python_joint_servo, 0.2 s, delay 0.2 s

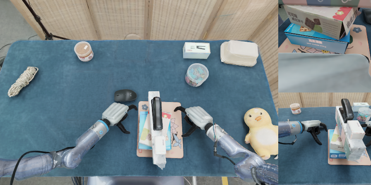R joints 41 -80 -1 -72 -85 43 27, 395 -202 27, -21 79 -58, 97 24 -3, 104, tips -34 66 138, -40 155 144, -43 71 94, -50 77 71, -59 81 52. L joints -48 -98 -20 -80 49 34 25, 400 18 33, -19 -62 -76, 96 -27 -2, 98, tips -12 68 141, -5 153 151, 13 75 101, 26 80 83, 41 83 71. Camera 230 -24 836, 36 1 -93, 2 -100 -1
right.servo_j([0.722, -1.400, -0.010, -1.261, -1.484, 0.747, 0.472])
right.gripper.move(0.104)
right.move_thumb(-0.034, 0.066, 0.138)
right.move_index(-0.040, 0.155, 0.144)
right.move_middle(-0.043, 0.071, 0.094)
right.move_ring(-0.050, 0.077, 0.071)
right.move_little(-0.059, 0.081, 0.052)
left.servo_j([-0.846, -1.716, -0.357, -1.404, 0.855, 0.588, 0.434])
left.gripper.move(0.098)
left.move_thumb(-0.012, 0.068, 0.141)
left.move_index(-0.005, 0.153, 0.151)
left.move_middle(0.013, 0.075, 0.101)
left.move_ring(0.026, 0.080, 0.083)
left.move_little(0.041, 0.083, 0.071)

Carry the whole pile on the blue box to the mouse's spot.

right.servo_j([0.738, -1.469, 0.000, -1.208, -1.505, 0.762, 0.543])
left.servo_j([-0.847, -1.801, -0.397, -1.313, 0.939, 0.551, 0.345])
left.gripper.move(0.104)
